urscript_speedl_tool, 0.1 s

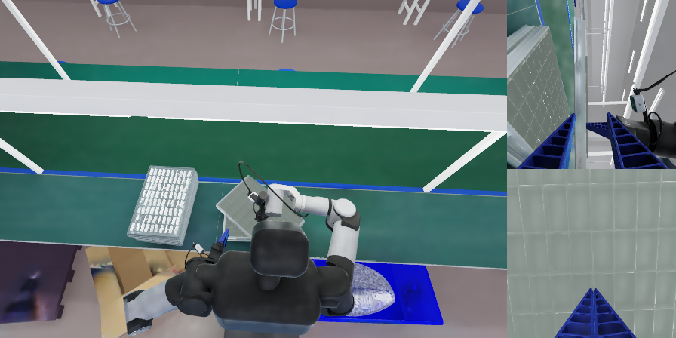R 45 1190 464, -19 96 19, 68 -1 74, 3. L -130 1178 378, 32 -2 95, -1 -100 -2, 39. Camera 1330, 0 85 53, 100 0 0

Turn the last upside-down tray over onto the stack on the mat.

speedl(in_tool([0.004, 0.051, 0.063, 0.27, 0.01, -1.04]), a=5) # right
rq_move(255) # right
speedl(in_tool([-0.012, -0.011, -0.129, 0.07, -0.17, 0.01]), a=5) # left
rq_move(156) # left
